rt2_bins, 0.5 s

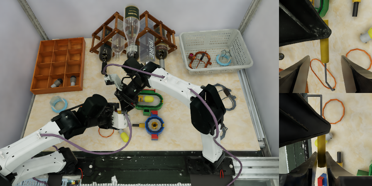R 212 68 149, -32 67 -66, 87 -6 -48, 14. L 198 109 150, 44 -56 -70, -85 -2 -52, 55. Camera -153 -37 957, 48 4 -87, 0 -100 -4

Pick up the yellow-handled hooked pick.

0 128 128 128 128 128 128 255 129 127 128 128 128 128 93
